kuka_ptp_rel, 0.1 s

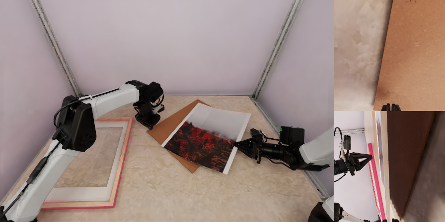R joints -6 102 23 41 -63 56, 313 -286 55, 45 84 -29, -16 -24 -96, 2. L joints -36 149 139 -70 -1 0, 438 85 34, 14 -9 -99, -58 -81 -1, 0. Camera -86 3 579, 77 0 -64, 0 -100 0

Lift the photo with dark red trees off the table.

R: PTP_REL {A1 0.35, A2 -0.70, A3 0.15, A4 -0.08, A5 0.11, A6 0.74}
R: GRIP(0.0)
L: PTP_REL {A1 -0.01, A2 0.05, A3 -0.01, A4 -0.12, A5 0.07, A6 0.18}
